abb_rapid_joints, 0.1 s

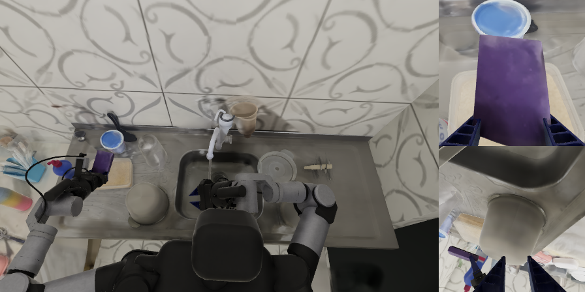R joints -75 -46 45 -132 -75 70 83, 272 99 187, 15 62 -77, -93 -17 -32, 25. L joints 53 85 45 -110 93 27 91, 395 515 134, 77 -2 -64, -2 -100 0, 58. Camera 0 1 1128, 48 0 -88, 4 -100 2
T_ROB_R: MoveAbsJ [-75.4,-45.6,45.2,-131.9,-75.4,69.8,82.9], vmax, fine, tool0;
T_ROB_R: g_MoveTo 24.7;
T_ROB_L: MoveAbsJ [53.2,84.7,45.3,-110.0,92.9,27.5,91.1], vmax, fine, tool0;
T_ROB_L: g_MoveTo 58.3;

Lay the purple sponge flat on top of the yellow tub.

T_ROB_R: MoveAbsJ [-73.6,-45.7,46.0,-132.1,-74.0,69.9,85.0], vmax, fine, tool0;
T_ROB_R: g_MoveTo 24.0;
T_ROB_L: g_MoveTo 53.9;
